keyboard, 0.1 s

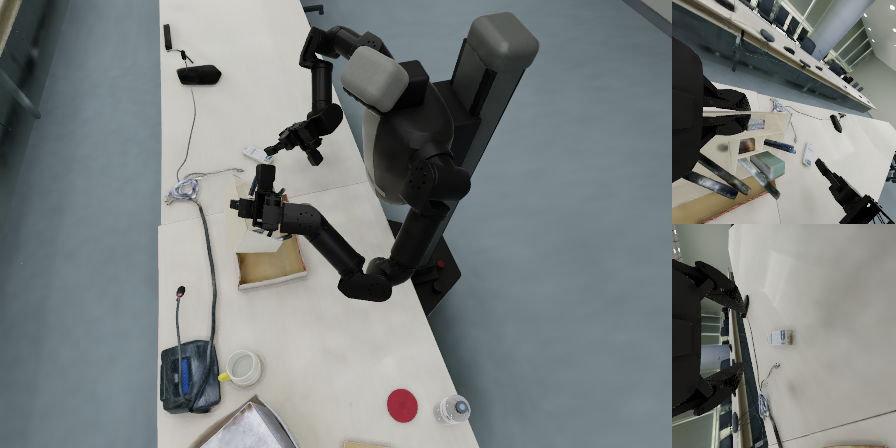R -261 1072 1047, -67 62 42, -53 0 -85, 92. L -318 945 660, -59 59 55, 80 54 28, 3. Camera 1208, 0 85 53, 100 0 0

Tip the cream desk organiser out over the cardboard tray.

L> a2 r4 w4 k3 q1 j5 x3
